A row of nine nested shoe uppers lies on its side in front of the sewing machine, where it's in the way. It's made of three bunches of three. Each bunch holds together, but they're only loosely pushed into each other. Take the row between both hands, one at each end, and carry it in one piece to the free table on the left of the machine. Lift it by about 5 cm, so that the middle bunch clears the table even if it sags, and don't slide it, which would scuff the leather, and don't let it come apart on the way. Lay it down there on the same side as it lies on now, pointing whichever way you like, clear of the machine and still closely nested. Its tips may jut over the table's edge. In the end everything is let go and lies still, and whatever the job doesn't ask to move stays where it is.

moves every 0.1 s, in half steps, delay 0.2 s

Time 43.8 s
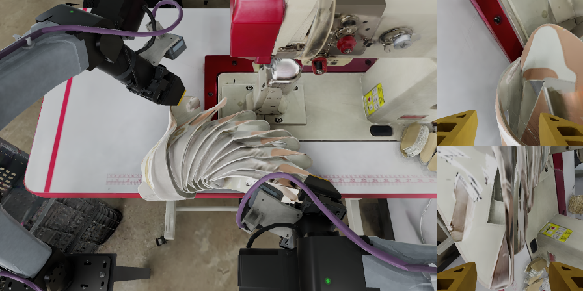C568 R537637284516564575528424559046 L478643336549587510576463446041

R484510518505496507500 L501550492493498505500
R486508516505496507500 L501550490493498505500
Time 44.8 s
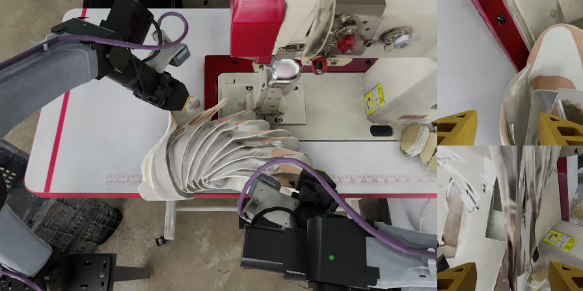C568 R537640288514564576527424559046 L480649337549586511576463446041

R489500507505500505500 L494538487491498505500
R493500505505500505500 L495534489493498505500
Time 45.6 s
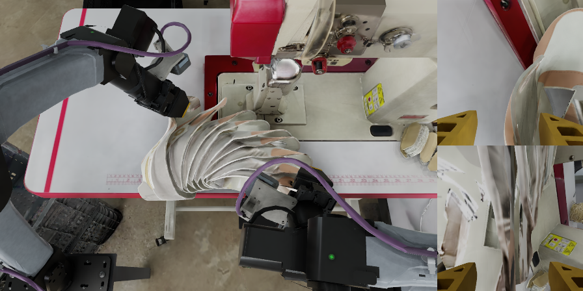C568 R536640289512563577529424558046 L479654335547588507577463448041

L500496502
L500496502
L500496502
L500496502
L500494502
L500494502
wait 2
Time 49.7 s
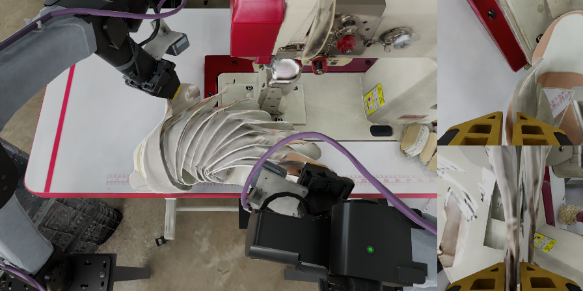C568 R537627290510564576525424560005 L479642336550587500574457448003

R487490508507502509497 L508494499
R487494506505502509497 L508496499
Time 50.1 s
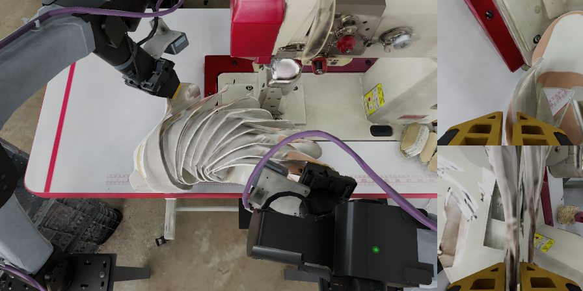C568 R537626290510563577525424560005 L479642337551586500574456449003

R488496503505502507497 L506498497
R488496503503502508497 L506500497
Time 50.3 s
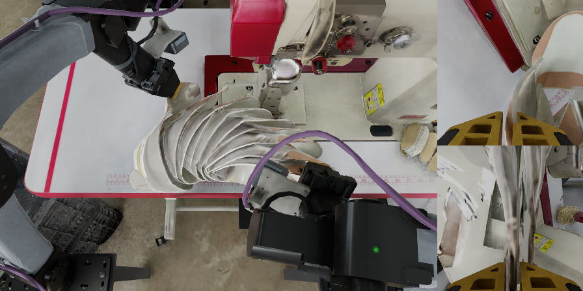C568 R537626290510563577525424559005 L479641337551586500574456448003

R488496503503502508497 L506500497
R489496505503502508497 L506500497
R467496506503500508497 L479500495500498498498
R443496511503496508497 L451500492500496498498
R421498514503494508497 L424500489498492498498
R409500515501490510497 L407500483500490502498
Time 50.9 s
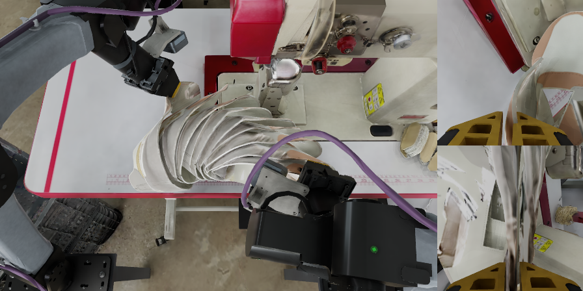C568 R535626291510562577525423559005 L477642338552585500573455449003

R407496516501488510497 L403492480502492504498
R427496511501490510497 L425488479502494504498
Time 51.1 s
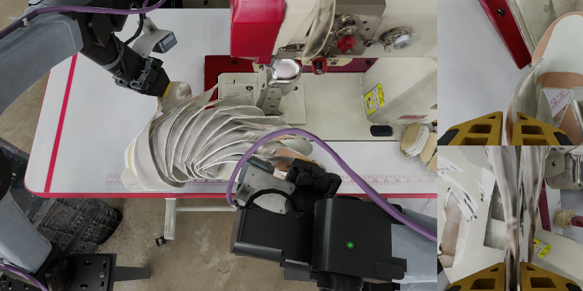C568 R529626292509562578524423559005 L471643338554584500574453452003

R425496515499490508497 L425492481502494504498
R422498520499488506497 L421496484500494504498
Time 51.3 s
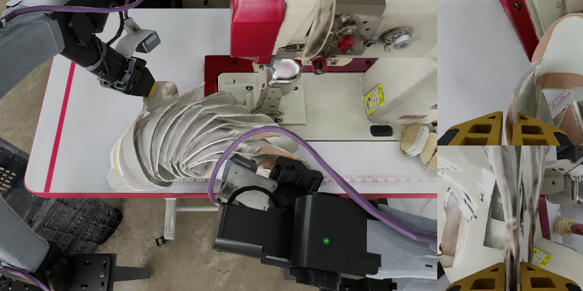C568 R523626293507562578524423559005 L464642338554584503575453454003

R408500526497486506497 L405500484499492506498
R422502520497486508497 L421498482499494506498
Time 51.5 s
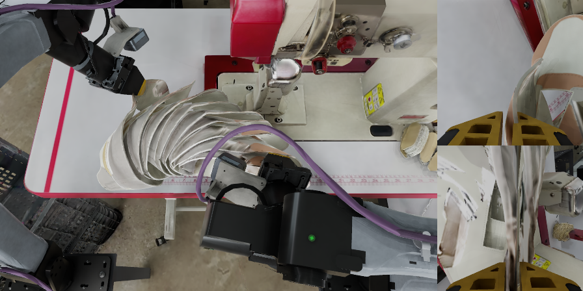C568 R519626294506561579523422558005 L459642339554584504576453454003

R420500522497486506497 L421498484497496506498
R419500526495484507497 L417498484497496508498
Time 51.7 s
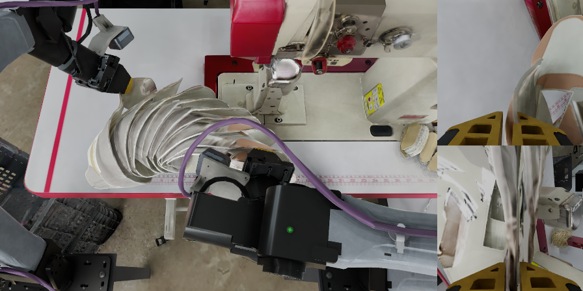C568 R514626296505561579522422558005 L454641340555584506577453456003

R405500532495484507497 L404500488495494509498
R421504526493486509497 L424500485493496509498
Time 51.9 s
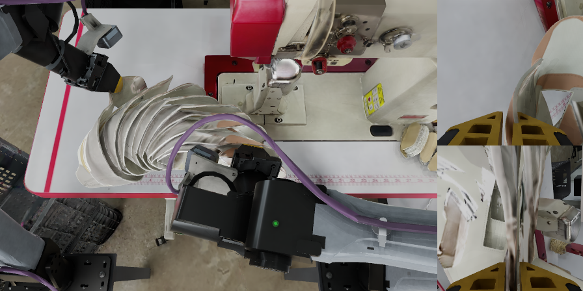C568 R509625299503560580520421558005 L448641341555583508577453457003

R421504526493486507497 L424504487491496507498
R421508528491484505497 L424510487487496508498
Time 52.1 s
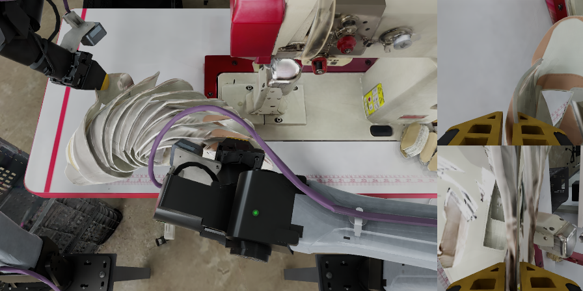C568 R502625302501559581520421558005 L440640343554583512579455459003

R407510534491482505497 L410516489485494506498
R422512524489484507497 L427518481483496506498
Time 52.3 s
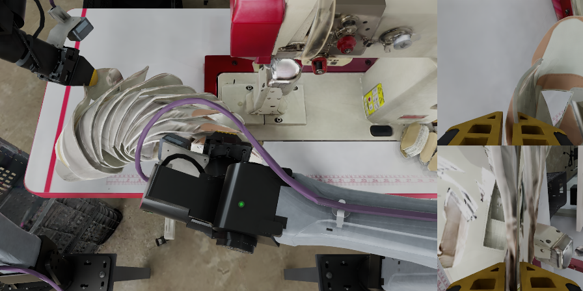C568 R498625305500559581519420558005 L436639345554583515579456458003

R420512522489482507497 L429518479481496506498
R418510524489482505497 L425518481483496506498
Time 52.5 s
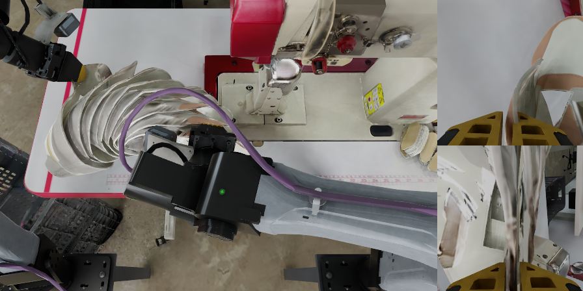C568 R492625308499558581518420557005 L428639347554583517581455461003

R409510531489480505497 L415518484483496506498
R401514532487478506497 L407520481481494506498
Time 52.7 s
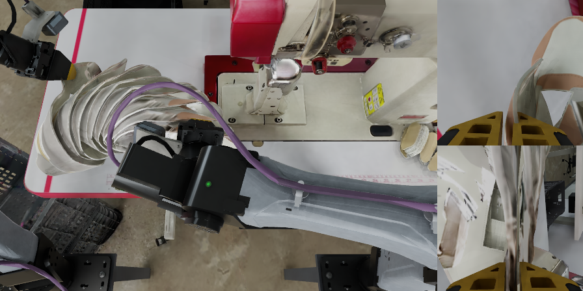C568 R490625310498558581517420558005 L425639348554583517581456461003

R399516529487478506497 L404522478478494505498
R414514521487478506497 L424520473478496505498
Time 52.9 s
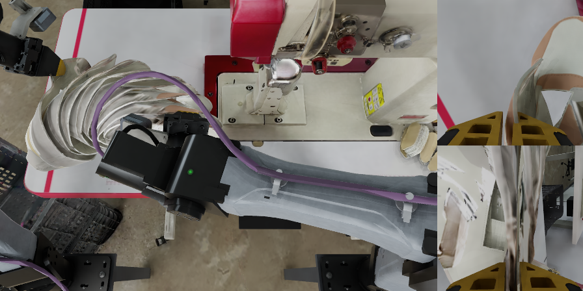C568 R482625314496558581516420558005 L417639350553583519582456463003

R423534514487480506497 L434538468478496505498
R431550509487480506497 L441556465478498505498
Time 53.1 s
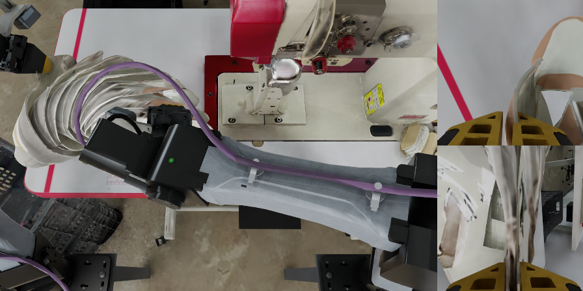C568 R476625317495558581515420558005 L410639352552583521583456465003

R444544503486482504497 L457552465478500505498
R457554493487484506497 L471558461480500504498
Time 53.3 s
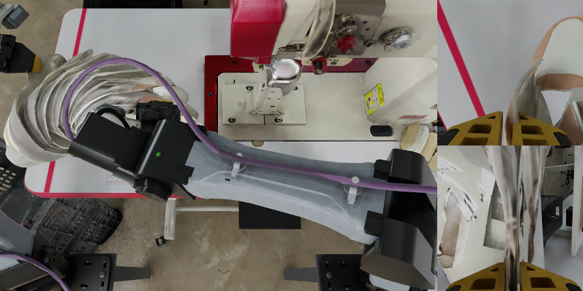C568 R473626318493558581514420558005 L407640352552583521583456467003

R468554486487486506497 L482558456483502506498
R474548483487486506497 L488550455483502506498
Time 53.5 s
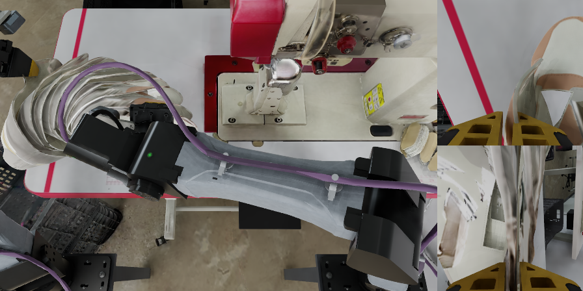C568 R470630319492558581513420559005 L403644352553582521583455468003

R473550479487486508497 L488548451483502506498
R473546477489488507497 L486540449483502508498
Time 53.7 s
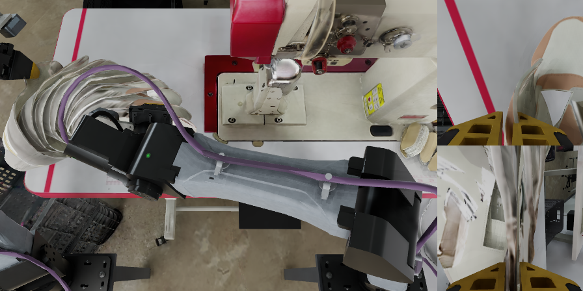C568 R470631319493558581512420559005 L403646352553582520583454468003

R476546473487490508497 L485542445483500508498
R478544468489492505497 L483538444483498510498
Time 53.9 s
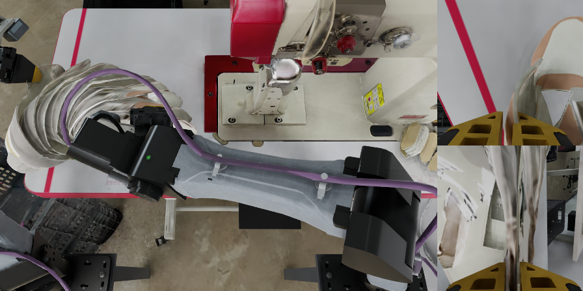C568 R470633319492559580511420559005 L403649351553582520583454468003

R478542467489494507497 L481532446483498512498
R480538466489496507497 L480522450486498516498
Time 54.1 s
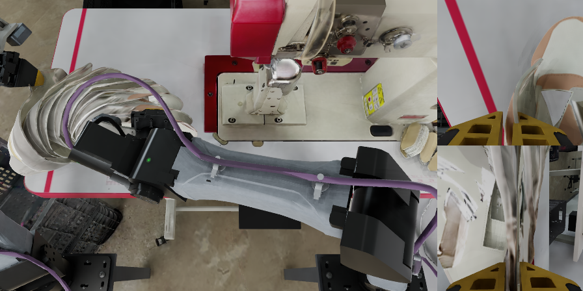C568 R470635318493559580510420560005 L403652350554582519582453468003

R482534468489496507497 L478516454488498518498
R486534467489498505497 L478514454490498519498
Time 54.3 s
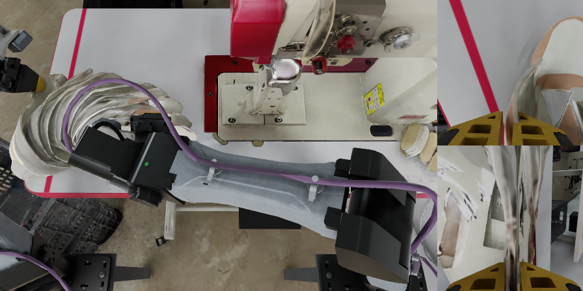C568 R470636318493560580509421560005 L403653349554582519583452470003

R488538465487498506497 L476518453488496520498
R487540463487498506497 L476522453486496520498
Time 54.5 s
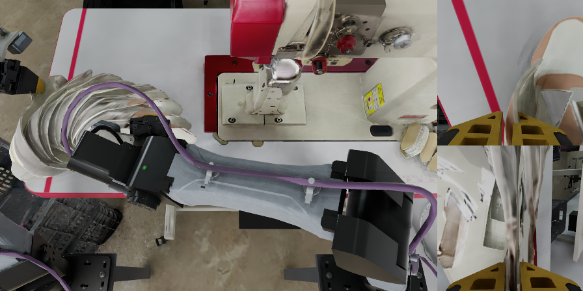C568 R469637317493559580510420559005 L403654348554582520583453469003

R488536467487496506497 L476520455486498518498
R488532471486496504497 L479518458486498518498
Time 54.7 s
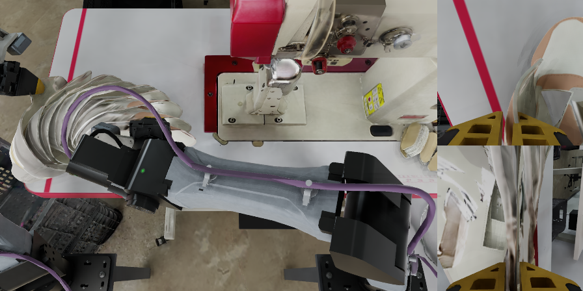C568 R469637316494559581510420559005 L402654348553582521583454469003

R491530473486494504497 L479516460486498518498
R491530475486494504497 L479514462486498518498
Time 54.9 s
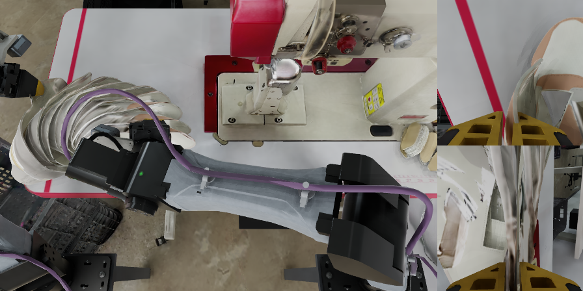C568 R469638315494559581511420559005 L402655347553582521584454470003

R491530475486494504497 L479514462486498518498
R491530475486494504497 L479514462486498518498
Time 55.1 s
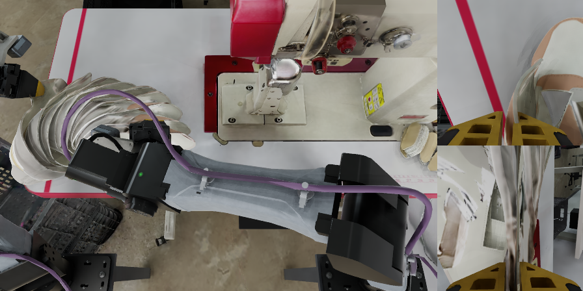C568 R469638315494559581511420559005 L402655347553582521584454470003

R491528477486494504497 L479512464486498516498
R492524481488494501497 L482512470486500514498
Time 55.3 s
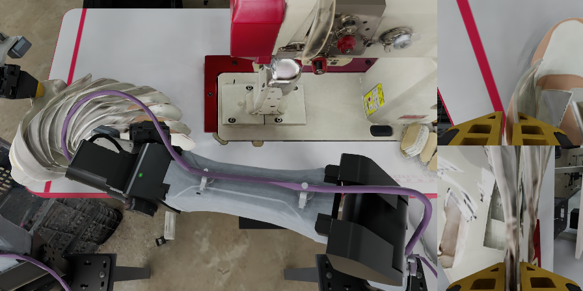C568 R469638314494559580512420559005 L402655346551583521584455470003

R494520487490494499497 L485510476487500512498
R495514489492494499497 L492508481489500507498
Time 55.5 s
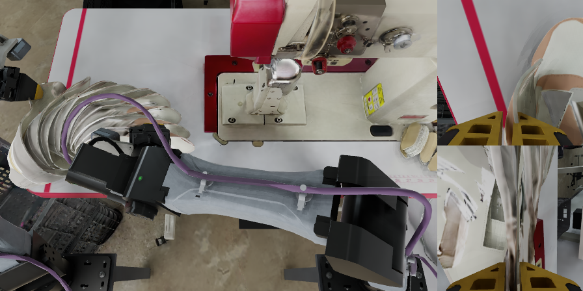C568 R468640313493561579513422561005 L401655345549585520586457471003

R497512490494494497497 L492506483491500507498
R499510492495496495497 L494506487493502505498
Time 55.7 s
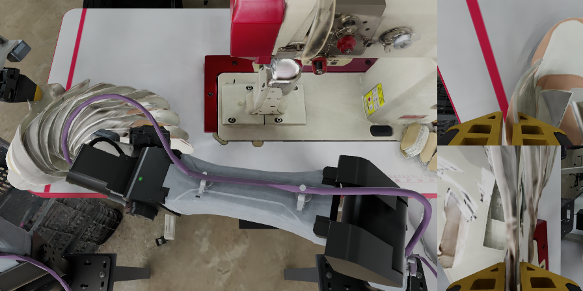C568 R468640313492562578514423562005 L401655344548586519586458472003

R503508496497496494497 L495506489495502505498
R503508496497496494497 L497506490
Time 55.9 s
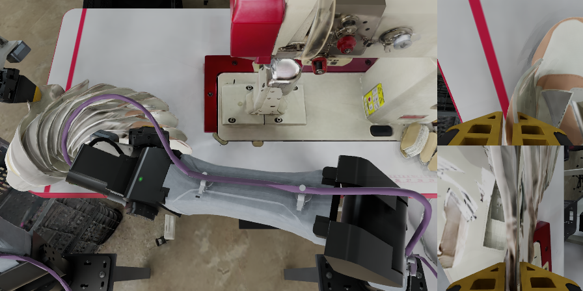C568 R467640313491562578514423563005 L400655344548586518587458473003

R503508496497496494497 L497506492
R503508496497496494497 L499504494
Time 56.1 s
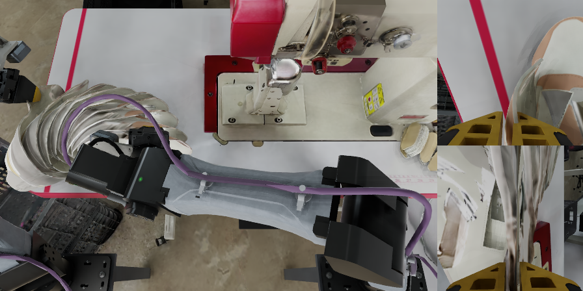C568 R467640313491562578514423563005 L400656343547586518587458473003

R503508496497498494497 L500504496
R503508496
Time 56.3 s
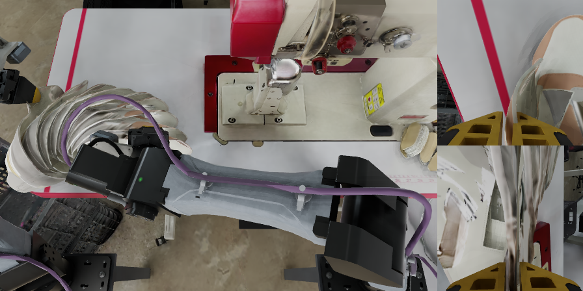C568 R467640313491562578513423563005 L400656343547587517587459473003

R503506496
R504506498
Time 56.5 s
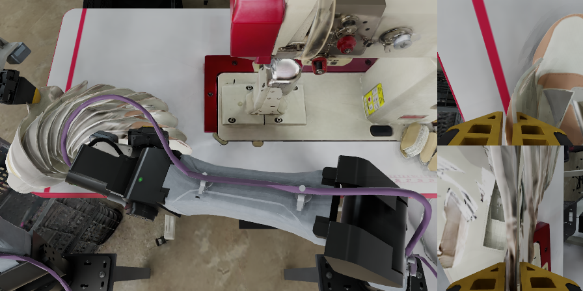C568 R467640313491562578513423563005 L400656343546587517587459473003

R504506498
R506506497
R506506497
R506506497
R506506497
R506506497500500496540 L500502500500500500538
R506506497500500496540 L500502500500500500538
R508504501500500496528 L501498506502498498524
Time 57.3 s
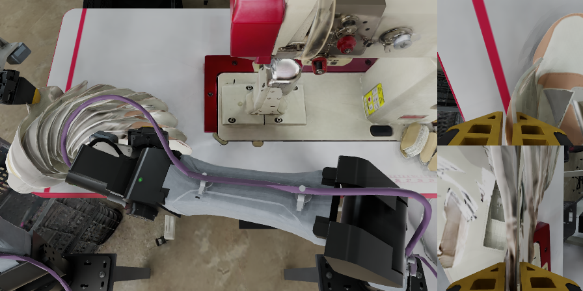C568 R467641312490563577513424564017 L400657341545588515587459473016

R513502510 L500492518508498497500
R514500512503504496500 L500492520508496497500
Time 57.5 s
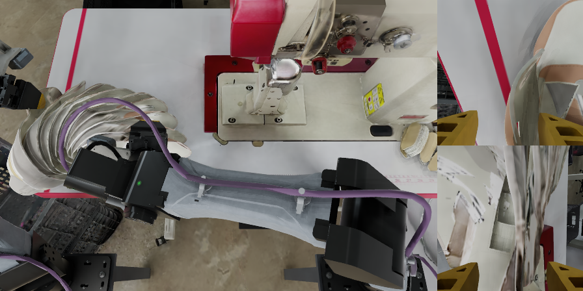C568 R466641311489564576512425565043 L400657340545588512587459473040

R513500510503504496500 L500492520508498497500
R511500507 L500492518508498497500
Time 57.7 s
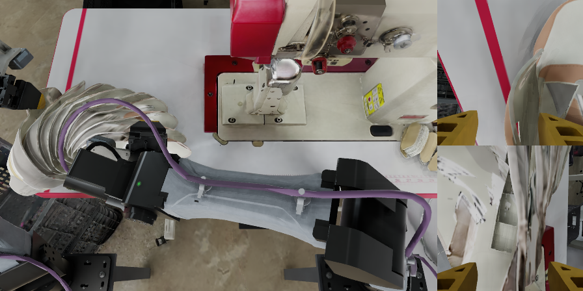C568 R466641311489564576512425565045 L400657340545588512587459473040

R511500507 L500492518508496497500
R511500507 L500492518508498497500
R511490495 L496476517508498499500
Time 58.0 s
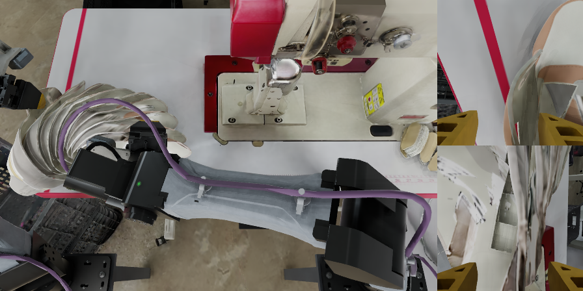C568 R466641311489564576512425565045 L400657340546588513587458473040

R510480481 L492462515506498501500
R507462459 L489438511
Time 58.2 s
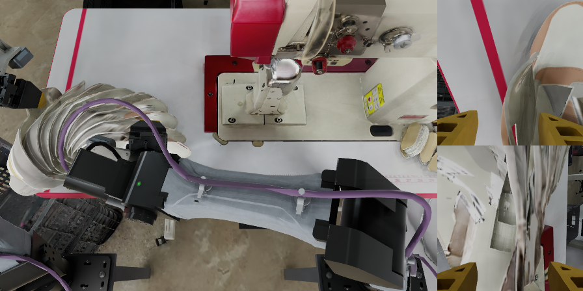C568 R467641311490563577512424564045 L400656341547587514587458473040

R505442441 L490420501
R498426432 L493414491
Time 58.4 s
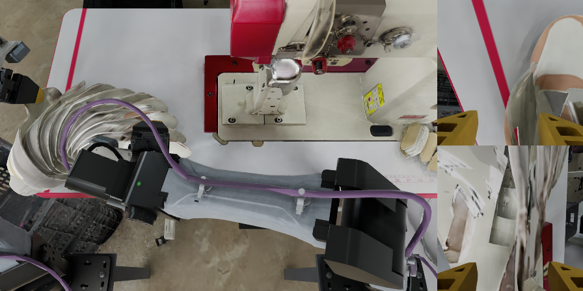C568 R468641310492564577511424564045 L399654343546587517587460472040

R498416432501500508500 L494420483492498497500
R504424453501502508500 L499444474489498495500
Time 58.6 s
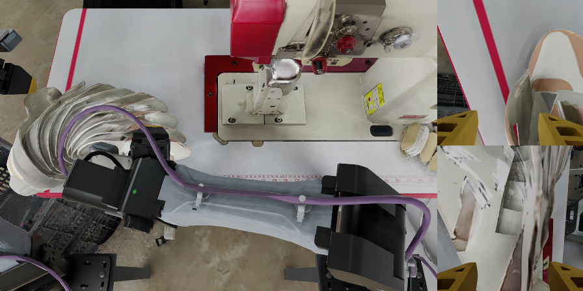C568 R468639304493564577508424564045 L398645346544587520588462470040

R508432469503504508500 L501466474487500494500
R510444483503504508500 L503488473487500494500
